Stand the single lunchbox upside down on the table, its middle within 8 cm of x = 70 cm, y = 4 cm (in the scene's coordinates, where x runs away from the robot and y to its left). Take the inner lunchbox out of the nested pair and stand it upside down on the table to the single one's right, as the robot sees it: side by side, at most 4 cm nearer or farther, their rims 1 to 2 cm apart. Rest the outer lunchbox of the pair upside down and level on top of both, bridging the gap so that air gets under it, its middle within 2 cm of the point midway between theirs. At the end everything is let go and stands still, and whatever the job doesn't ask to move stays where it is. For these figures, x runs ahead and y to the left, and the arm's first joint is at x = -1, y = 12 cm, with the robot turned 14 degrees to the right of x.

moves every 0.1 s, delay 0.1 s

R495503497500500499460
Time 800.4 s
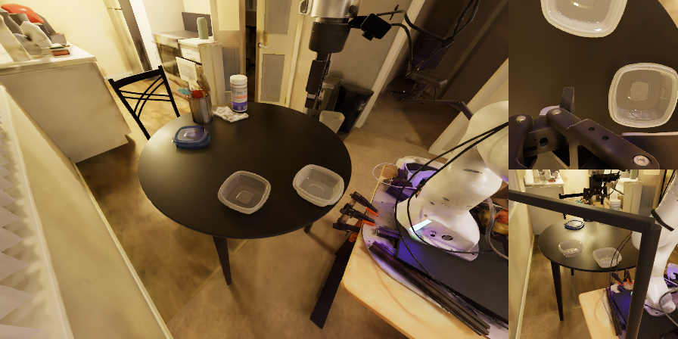C543 R538550371500600498461498408087e649471328

R490506494501500498460
R477515486502501494460
R464522479504502492471
R449532474507503489488
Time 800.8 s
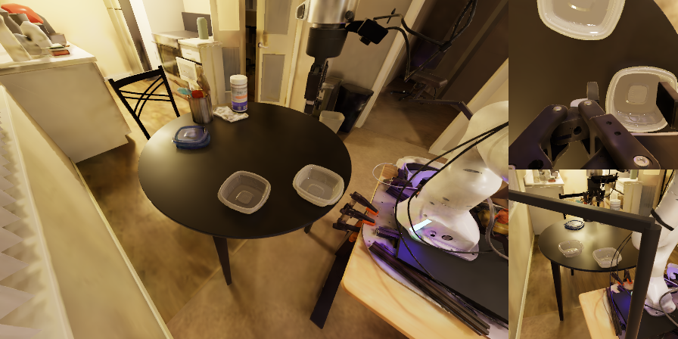C543 R536553368503600498461500408049e645470329

R439540472509503488494
R434547472510503488500
R433550472510503488500
R433552474512503489500
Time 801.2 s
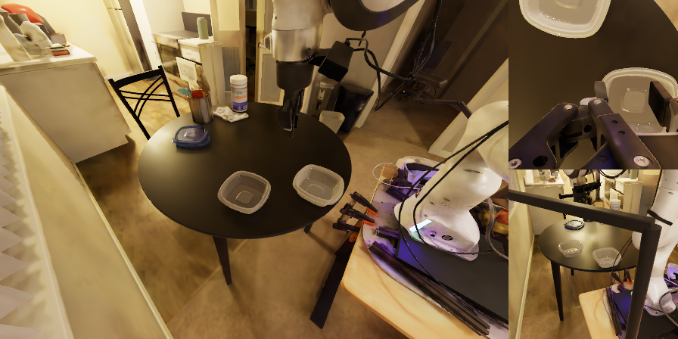C543 R522566358514599507460512409039e628472335

R435552475513504490500
R438552475514504491500
R439552474515504492500
R440552475517503494500
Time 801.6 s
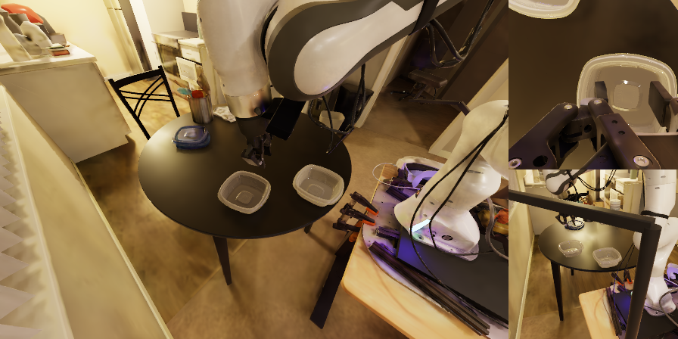C543 R505583348524595519460527413039e603480341

R441553475518503495500
R443555478519503496500
R445557482521503498500
R453553489520502499500
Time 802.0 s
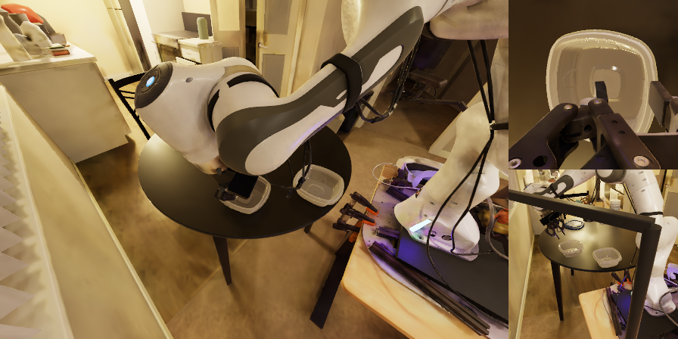C543 R491601339529589534461544419039e582497338

R461548495518502501500
R473533502514502501500
R482520507510502502500
R488504509506502502500
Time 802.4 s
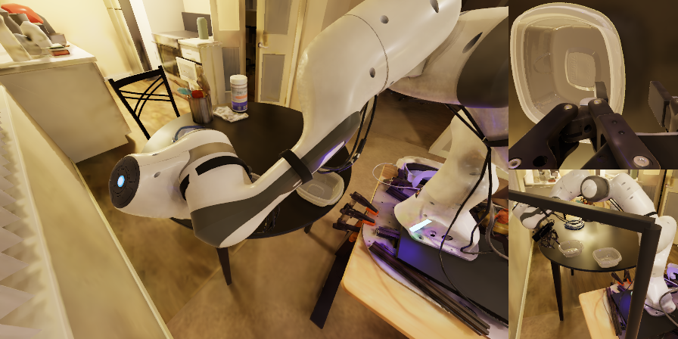C543 R482618335530583547462556427039e570514331

R491495509504501502500
R493490508504501501500
R495490506504501501500
R496492506503500501500
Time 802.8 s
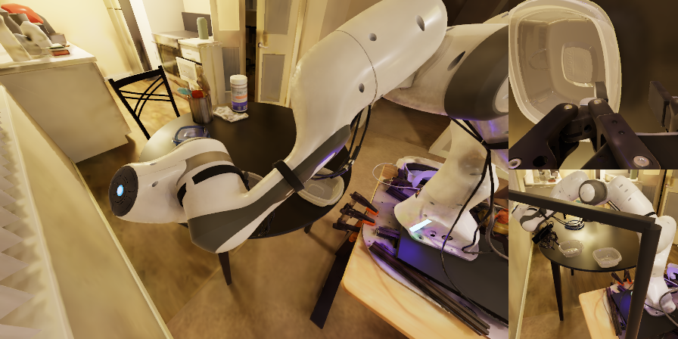C543 R481619336530582549461557428039e568518330

R496494505503500501500
R497495503
R498497502
hold
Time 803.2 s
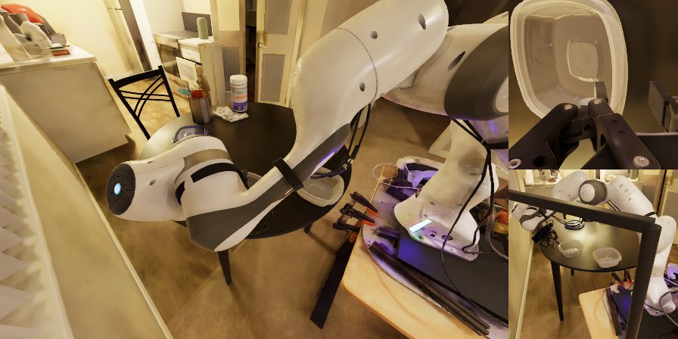C543 R480618338530581550460558429039e568518330

hold
hold
hold
hold
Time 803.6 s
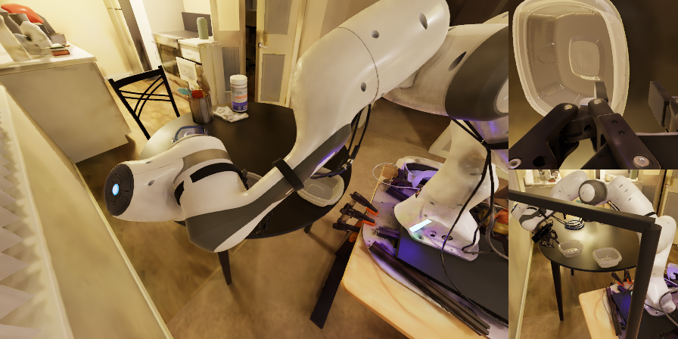C543 R480617338529581551460559430039e568518330

hold
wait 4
R502504502
R503508505
R506516510
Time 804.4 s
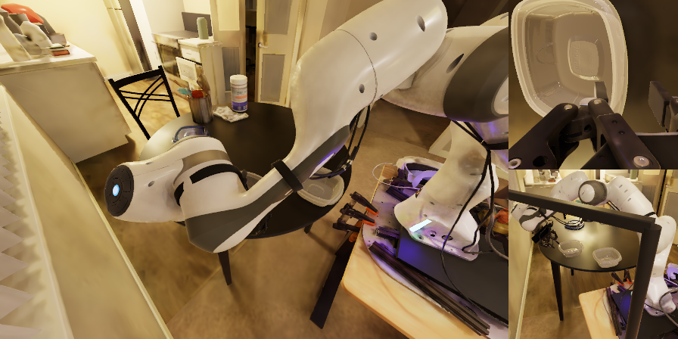C543 R480618338530581551460559430039e568518330

R508523514
R509526515
R510526515
R509519512
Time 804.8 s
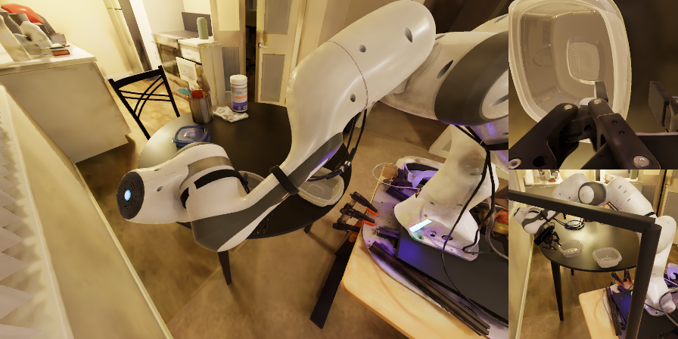C543 R481623341530580552460560430039e567520331

R508513509
R507506505
R505503502
R505502501
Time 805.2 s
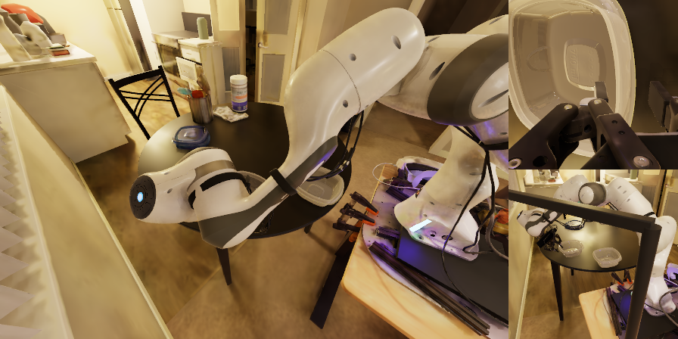C543 R482627344531580551460560430039e567520332

R505501501
R505501501
R505501501
R506500502
R507499502
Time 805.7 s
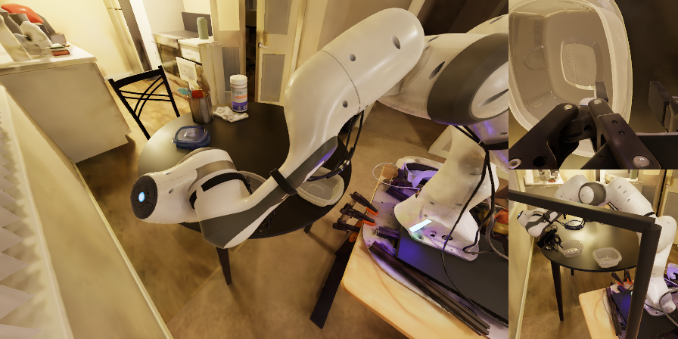C543 R482628343530581551460559430039e567520332

R506498501
R505498500500500499460
R503499499500500500460
R501501498500500500462
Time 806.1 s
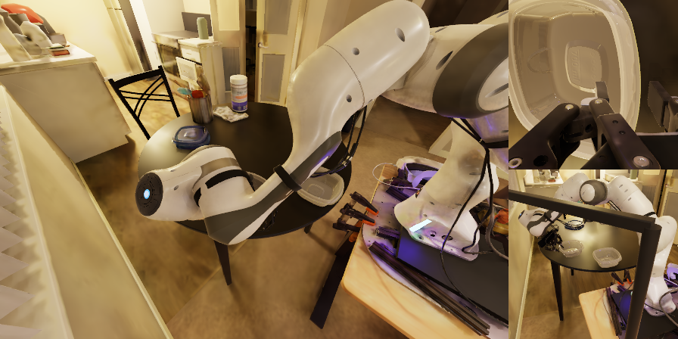C543 R483627344529581551460559430029e568518333

R500502498500500500479
R499502499500500500485
R498502499500500500485
R498501499500500500485
R498501499
R498501500
R498501500
R498501500
R498501500
R498501500
R498501500
R498501500
R498501500
R498501500
R498501500
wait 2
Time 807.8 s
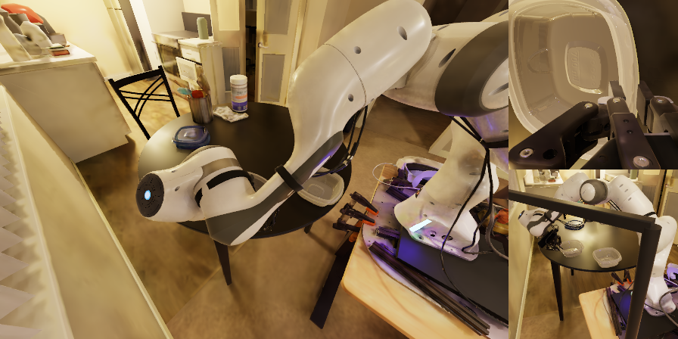C543 R483627344529581551460559430015e568517333

hold
hold
hold
hold
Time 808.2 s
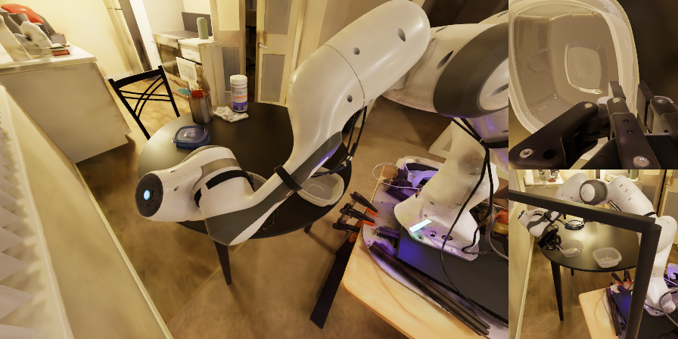C543 R483627344529581551460559430015e568518333

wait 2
R501493500496500498490
R501485501493501496490
R502470509482502492490
R504457515471504487490
R504450524461505486490
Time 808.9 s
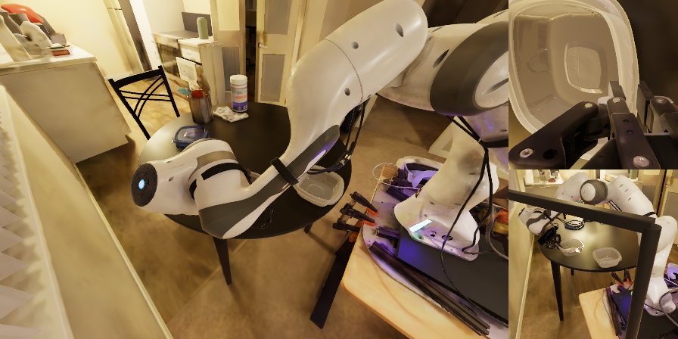C543 R483624345533583545462556426015e568518336

R503447530455505487490
R502451532452506492490
R500458530451506495490
R497466528451507500490
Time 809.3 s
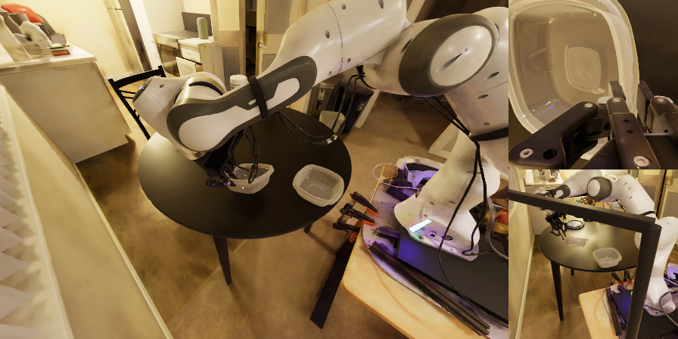C543 R485608357545589507461527412015e569519350

R494470527451507503490
R492474528451509508490
R490474529452510513490
R488476532454513518490e507561543
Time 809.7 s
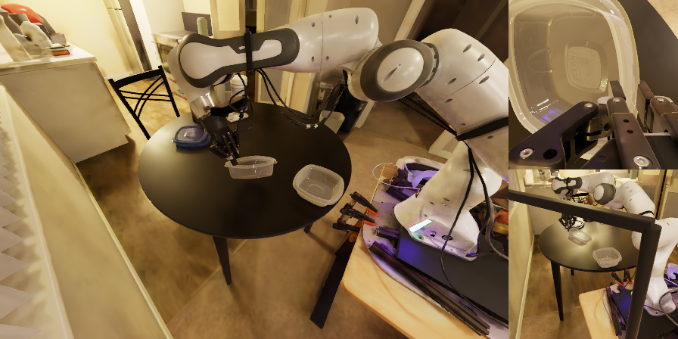C543 R486599369543582462453485413015e569531366

R488475534456515521490
R489474534458518524490
R489473532463517525490
R491477519474513520490e538469543
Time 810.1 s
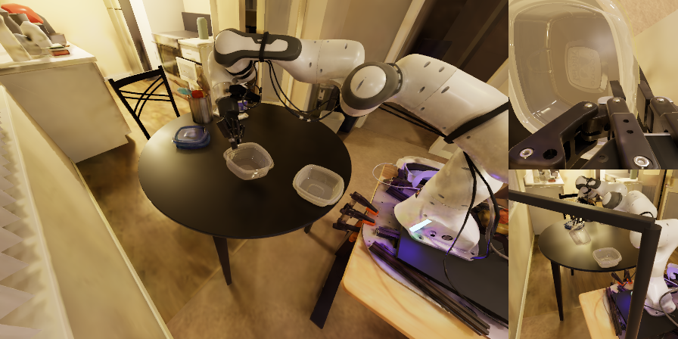C543 R485595384519563425446443438015e573546380

R489479518477516523490e551444548
R485480518477521526490e567422557
R485484528477528530490e589396573
R487482541475536534490e611381591
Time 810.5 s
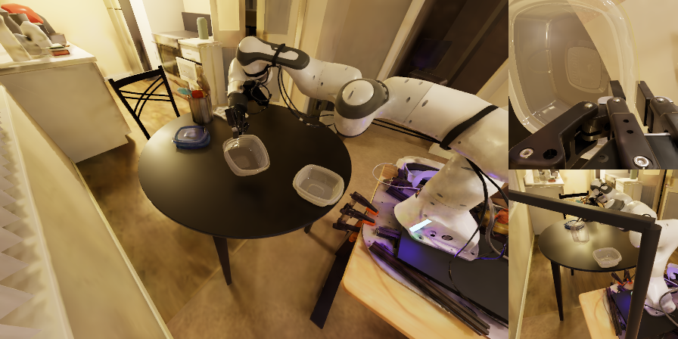C543 R484592392500548412451423459015e574558381

R489480554475544538490e634369606
R490479565477553542490e653364616
R490480572482562544490e670359621
R492480575486570544490e683359622
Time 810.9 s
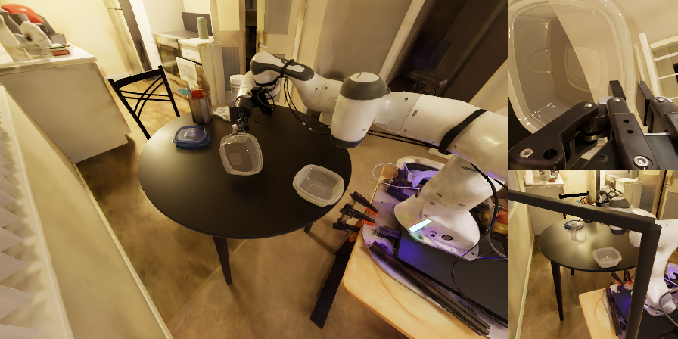C543 R482593400479529406459411482015e574560380

R495483573492577540490e693358618
R499487565498582533490e699356613
R500491553504588524490e703343608
R498495546507596519490e707334608
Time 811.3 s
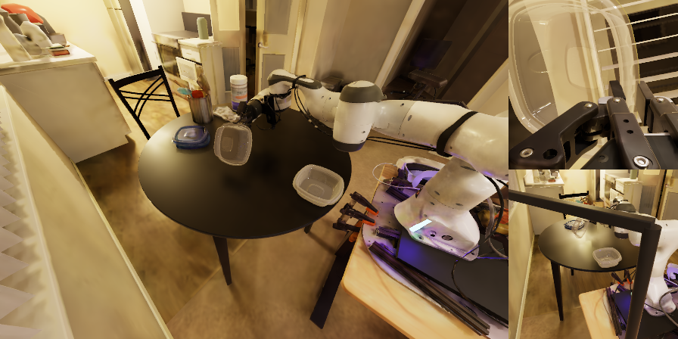C543 R480592420451503413483402507015e580568386

R499505543509605514490e710326609
R504512545510616509490e711320611
R508516542511621505490e706310611
R513516534510619502490e699297608
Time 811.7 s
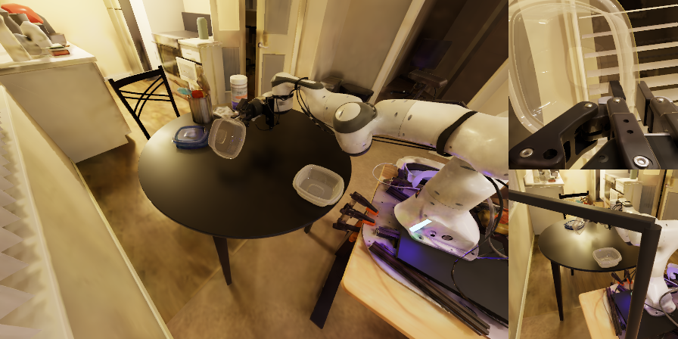C543 R476592429439497421494401509015e585579388

R516519531511627498490e687285604
R518520524512631495490e674270597
R520520517512634492490e658258588
R520515510512633492490e649252582
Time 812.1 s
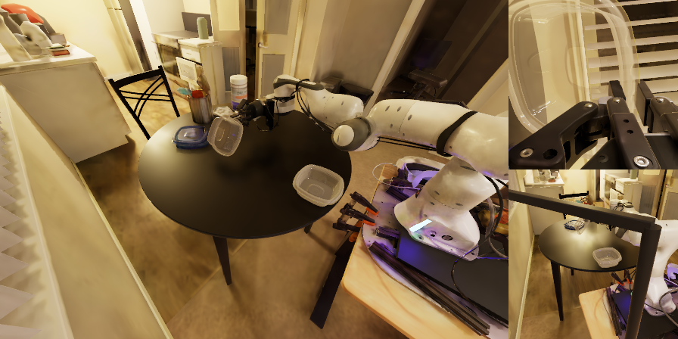C543 R475596437431498428496400507015e593586392

R523515505512633491490e642248578
R525516498511631492490e636250576
R525517496511630493490e633252575
R527520495510629493490e632254575
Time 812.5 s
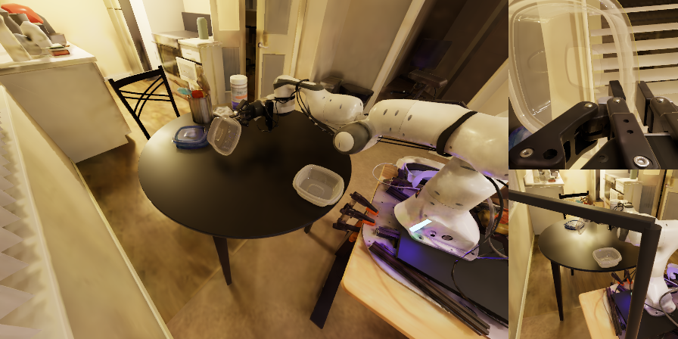C543 R473598441427500432496400505015e596587394

R529523495509628492490e632256576
R537524491509626490490e632251574
R544521485508624489490e630246570
R549521481509623486515e630240567
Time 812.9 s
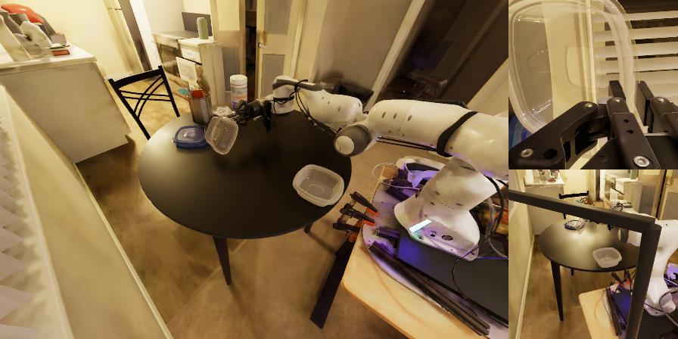C543 R470599443424501435496400503015e598587395

R555523478509622483515e630233564
R560531475510622478533e627227561
R565537469510620474524e622220555
R567537460512617473535e608215545
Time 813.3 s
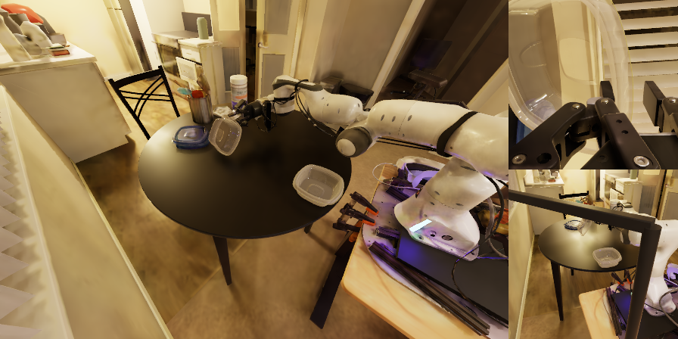C543 R471603447421507439489401502036e601586397

R565532451516615474524e592212534
R563532446521613475535e576211523
R562532441526610477522e555207506
R561531439532608479522e534206490
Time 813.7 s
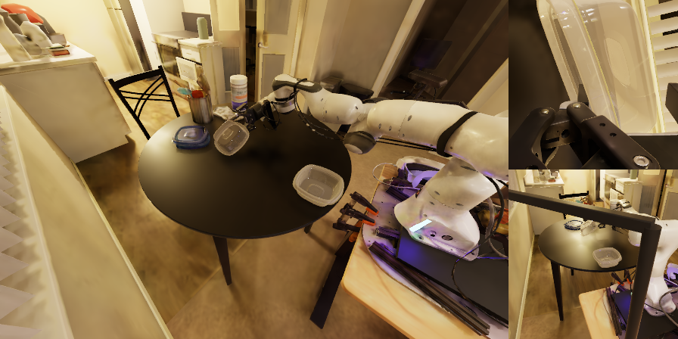C543 R475614450424527440463407506072e607581404

R562530439536606482509e518210476
R562528441540604486505e508217467
R562524442544601490500e500226458
R561517444548599497500e497237451
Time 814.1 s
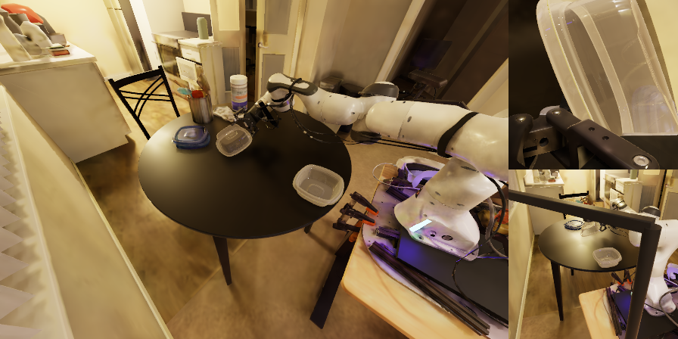C543 R477624448434546441439421508087e608572408

R560511446552596504500e495249446
R563506447555593509500e497258440
R568506447556591511500e498265436
R577506443556589510500e499262429
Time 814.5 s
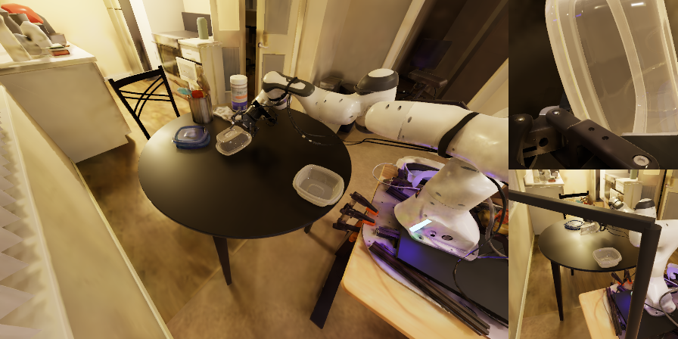C543 R476626447440556443428431509088e605563408

R586506440556588508500e499256422
R593501437556588504500e498248415
R599497434557587500500e498242407
R601494434557586499500e496239403
R603491433557586497500e495236399
R603491433557586497500e495236399
R603491433557586497500e495236399
R603491433557586497500e495236399
R603491433557586497500e495236399
R603491433557586497500e495236399
R603491433557586497500e495236399
R603491433557586497500e495236399
R603491433557586497500e495236399
R513509502499500493500
R514509501499498493500
R516508499499497493500
R517508498500496493500
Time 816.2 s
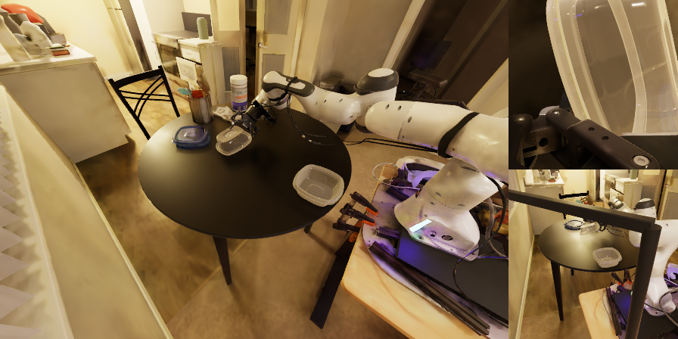C543 R477626447441556442427432509088e605563408

R516508502501497493500
R514508505502498494500e498505498
R513508507502499494500e498505498
R512507508502499494500
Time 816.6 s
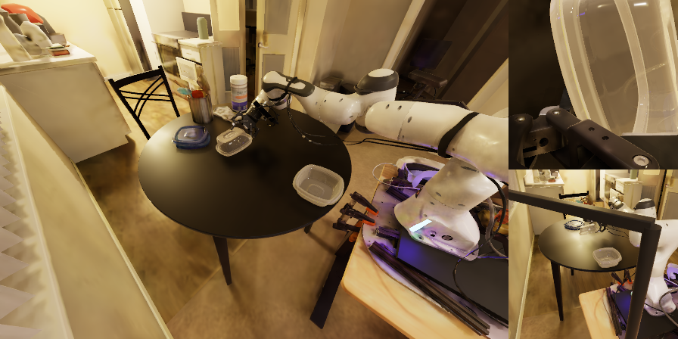C543 R478626445443555440427432508088e605563408

R512507508502499494500
R512507508502499494500
R511506509502500495500
R509506508502500495500
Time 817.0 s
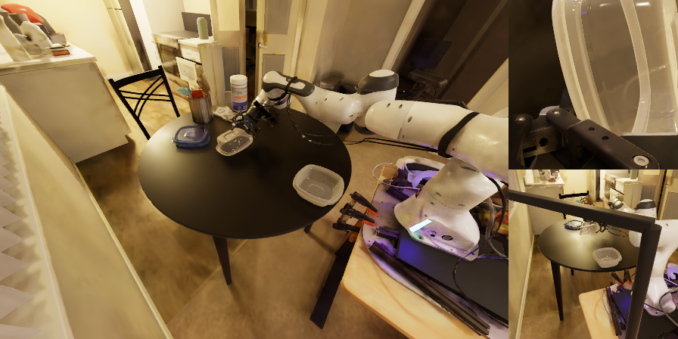C543 R479627445444557439426434507088e605564408

R506506506501500496500
R504505504
R502504503
R501504501
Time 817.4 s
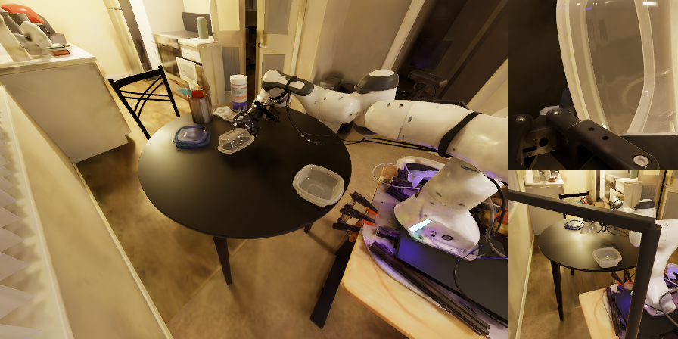C543 R481627446446558440424435506088e605564408

R501503500
R501503500
R501503499
R502502498500499499500
R504501496500498499500
R506500494500496499500
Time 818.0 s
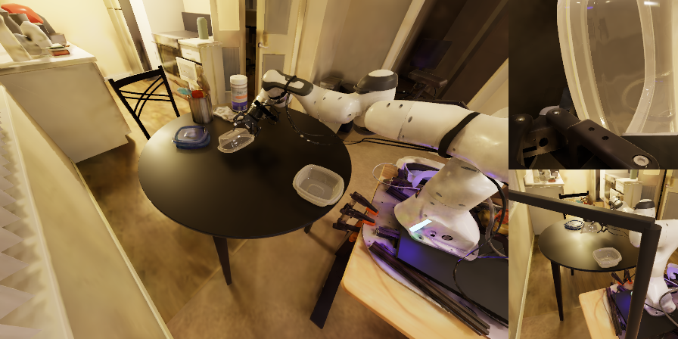C543 R481627447446559440424436506088e604564408

R507500493501495500500
R506500495501495500500
R504500497501497500500e501503500
R502500498e501504500
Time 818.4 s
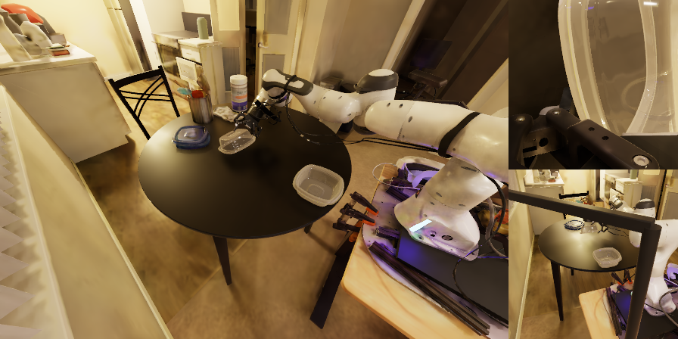C543 R482627445449559437423437503088e604564408

hold
hold
hold
hold
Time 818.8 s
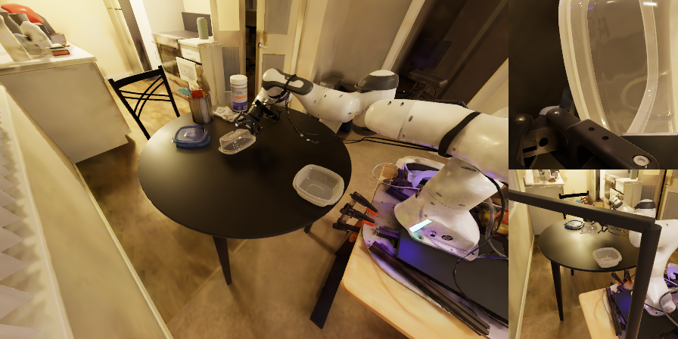C543 R483627445450559437422437503088e604564407

R503499496500497501500
R506498493500494501500
R511498490501491501500
R512497488501490501500
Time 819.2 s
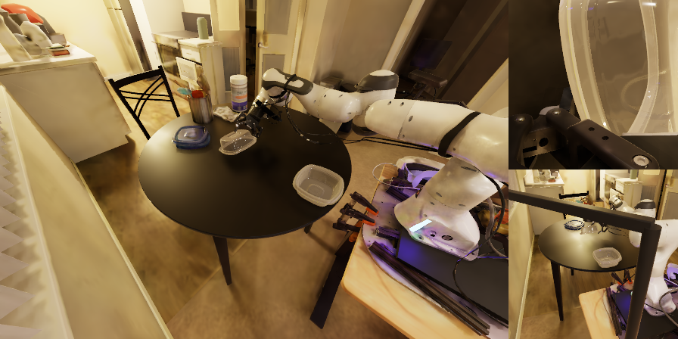C543 R484627443452559435422437500088e604564407

R513497487501489501500
R515497486501488502500
R515497486502487502500
R514496487502488502500
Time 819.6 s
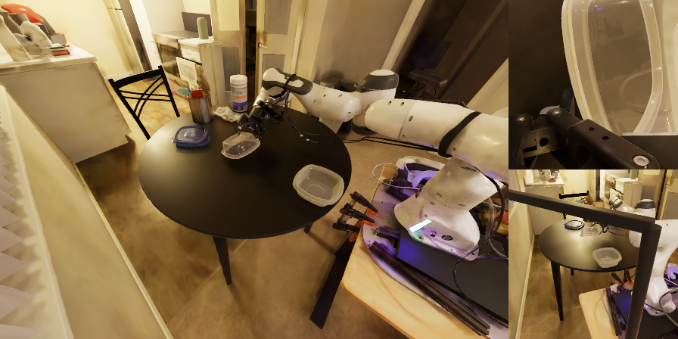C543 R489627438460558430423437492087e604564407

R509496492502491502500
R508495493502492502500
R506495494502493502500
R506494494502493502500e499501499
